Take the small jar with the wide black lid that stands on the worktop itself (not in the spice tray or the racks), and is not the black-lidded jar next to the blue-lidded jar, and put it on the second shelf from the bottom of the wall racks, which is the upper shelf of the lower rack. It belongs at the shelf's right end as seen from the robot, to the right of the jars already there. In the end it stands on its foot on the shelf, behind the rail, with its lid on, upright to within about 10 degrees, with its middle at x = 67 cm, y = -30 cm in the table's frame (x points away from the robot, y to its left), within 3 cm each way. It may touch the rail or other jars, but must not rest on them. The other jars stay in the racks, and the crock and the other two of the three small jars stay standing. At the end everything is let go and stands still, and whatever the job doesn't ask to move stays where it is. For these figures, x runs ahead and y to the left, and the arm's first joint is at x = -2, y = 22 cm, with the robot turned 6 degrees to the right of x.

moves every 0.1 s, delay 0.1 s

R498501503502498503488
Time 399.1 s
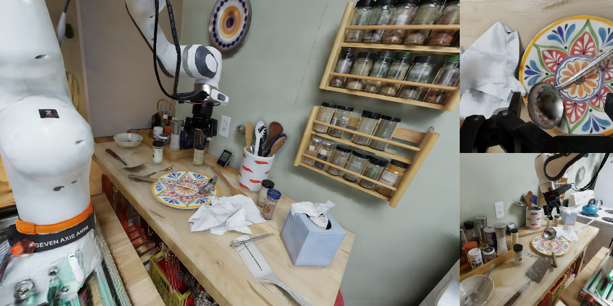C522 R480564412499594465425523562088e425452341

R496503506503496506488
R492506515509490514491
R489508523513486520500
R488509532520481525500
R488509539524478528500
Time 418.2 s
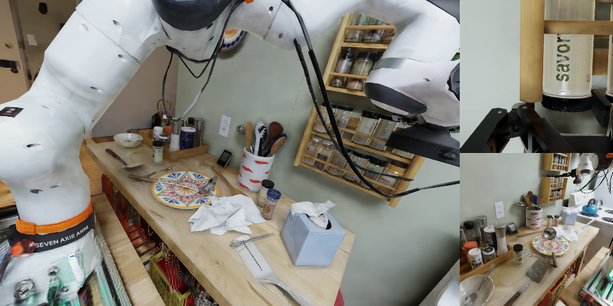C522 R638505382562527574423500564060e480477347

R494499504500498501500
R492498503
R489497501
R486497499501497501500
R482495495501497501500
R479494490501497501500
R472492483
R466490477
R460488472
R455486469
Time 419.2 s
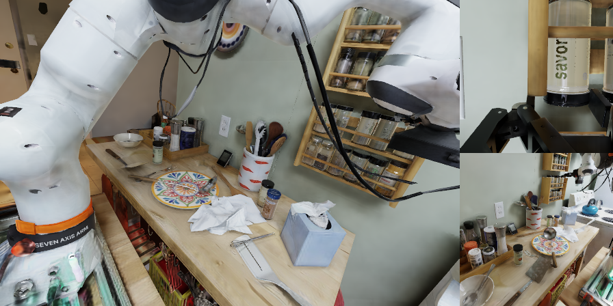C522 R634505376562527574423500564060e478474345

R456485473501497500500
R458484477501497500500
R465483489501497500500
R472484497501497499500
R478484503501497499500
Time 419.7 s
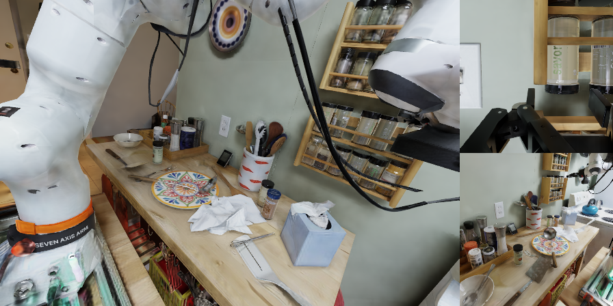C522 R626504366562528574424499564060e472468341

R482486505501496499500
R484486507501496499500
R485485506501497499500
R487486504
R490489503
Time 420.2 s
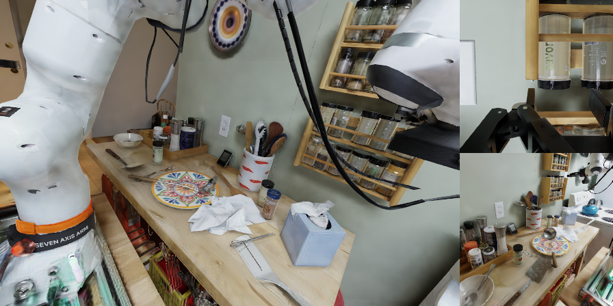C522 R624502367560527575422499563060e469466340

R493494501
R497500500
R501503499
R503504499
R504502500
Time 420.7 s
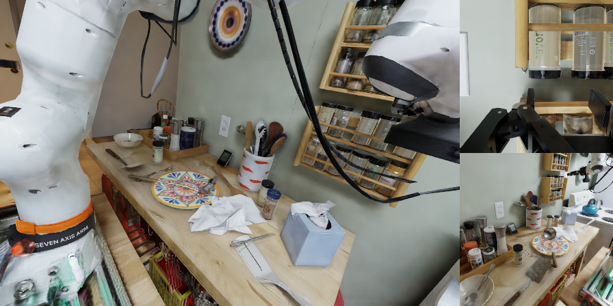C522 R621501367560526576422499562060e467465340

R504501500
R504500500
R504501500
R504501500
R504501500
R504500500
R504500500
R504499500
R504499500
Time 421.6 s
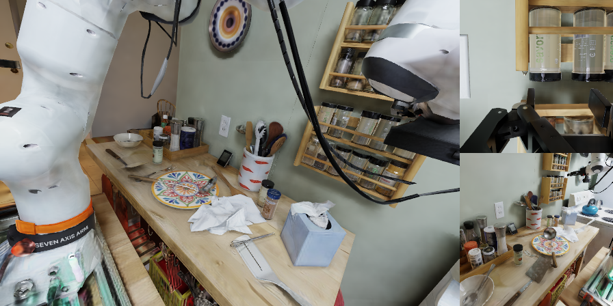C522 R621501367560527576422499562060e467465340

R503499500
R502499500
hold
hold
hold
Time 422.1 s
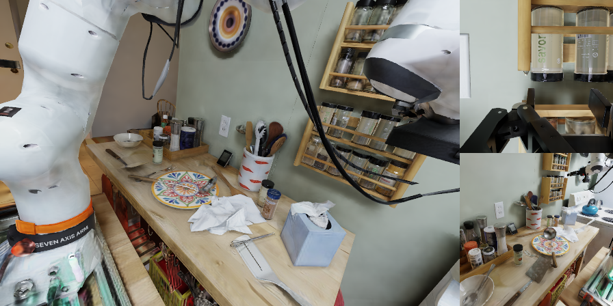C522 R622501368560527576422500562060e468465340

hold
hold
hold
hold
hold
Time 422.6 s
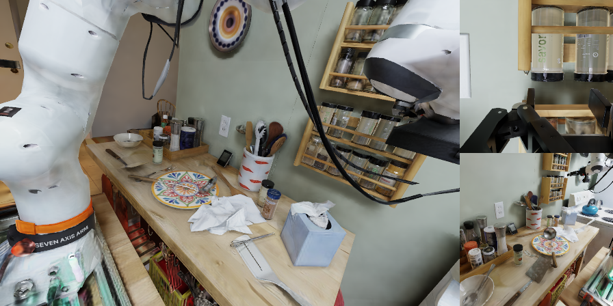C522 R622501368560527576422500562060e468465340

hold
hold
hold
hold
hold
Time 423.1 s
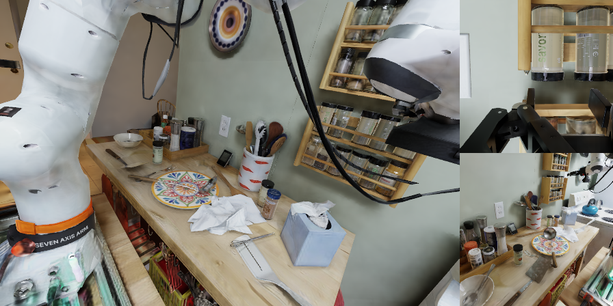C522 R622501368560527576422499562060e468465340

done
